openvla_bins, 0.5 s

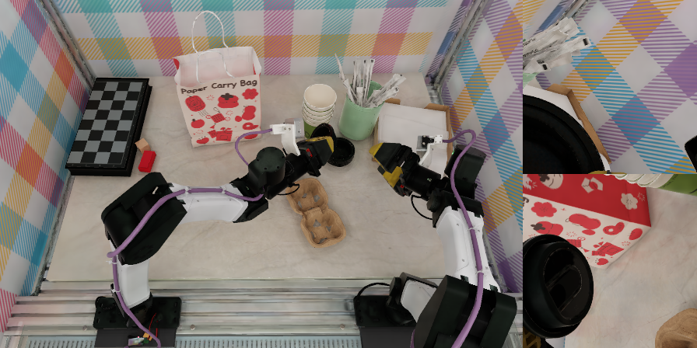R 271 -31 869, -68 -43 60, 45 40 80, 93. L 152 -75 860, 77 -56 29, 43 14 -89, 0. Camera 949, -1 -51 -86

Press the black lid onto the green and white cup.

112 118 123 83 90 154 255 119 127 108 123 169 84 0
